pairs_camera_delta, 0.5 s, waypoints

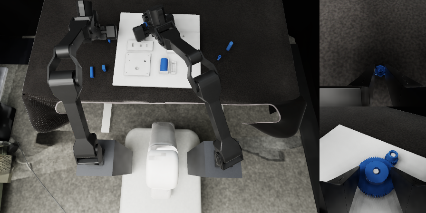R -49 -382 963, -35 -53 77, 90 -42 13, 43. L -282 -336 964, -2 -26 96, 100 -5 1, 11. Camera 838, 0 -29 -96

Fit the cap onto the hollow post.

R: position x=+31 y=+11 z=-29 rotation rx=+0.1 ry=+0.0 rz=+0.1 grip=+1 | L: position x=+25 y=-8 z=-39 rotation rx=-0.2 ry=-0.2 rz=-0.1 grip=-5
